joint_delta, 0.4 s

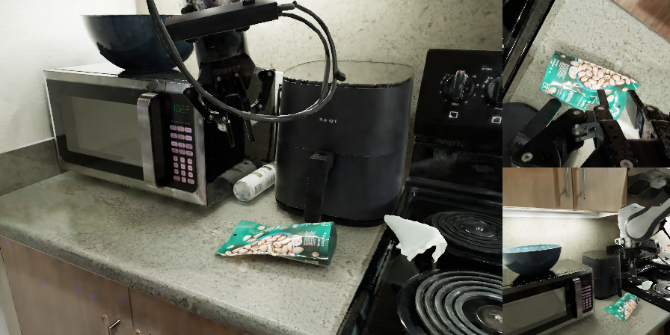R joints 0 -6 -4 -134 -16 130 -22, 500 -72 234, 3 -22 -98, -49 85 -20, 25. Camera -22 -333 402, 85 40 -35, 42 -91 0

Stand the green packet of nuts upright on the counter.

R510585512524433602562488
